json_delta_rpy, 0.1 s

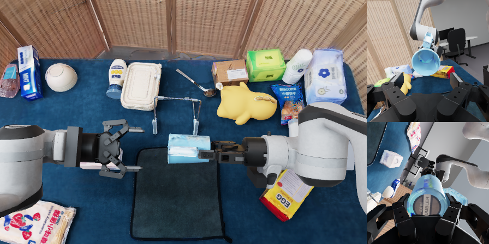R 408 -42 237, -8 100 0, -50 -4 86, 64. L 395 114 235, 9 -100 -3, -96 -7 -25, 85. Camera 235 -4 841, 38 3 -93, 10 -99 1

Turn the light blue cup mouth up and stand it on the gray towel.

{"right": {"grip": 0.29}, "left": {"position": {"x": 1.4, "y": -7.7, "z": -0.8}, "rotation": {"roll": 0.4, "pitch": -0.2, "yaw": -0.1}}}
